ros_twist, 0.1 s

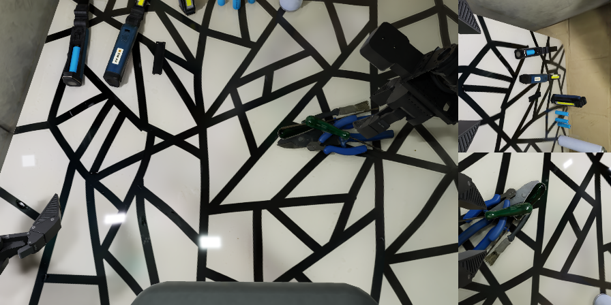R 409 -251 115, 13 20 -97, 81 -58 -1, 58. L 270 338 171, 80 -22 -56, -27 -96 -1, 108. Camera 145 2 846, 25 1 -97, 0 -100 -1

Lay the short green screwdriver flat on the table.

right_twist: {linear: {x: -0.005, y: 0.078, z: -0.030}, angular: {x: -0.28, y: 0.17, z: 0.21}}
right_gripper: {position: 0.048}
left_twist: {linear: {x: 0.000, y: 0.000, z: 0.000}, angular: {x: 0.00, y: 0.00, z: 0.00}}
left_gripper: {position: 0.108}
